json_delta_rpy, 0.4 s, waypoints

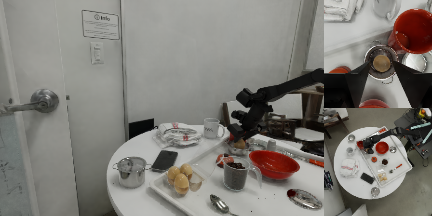R 569 -126 71, 39 -8 -92, -21 -98 0, 54. Camera 175 659 419, 75 -61 -25, -63 -78 2

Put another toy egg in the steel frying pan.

{"arm": {"position": {"x": -0.2, "y": 0.0, "z": 34.6}, "grip": 0.64}}
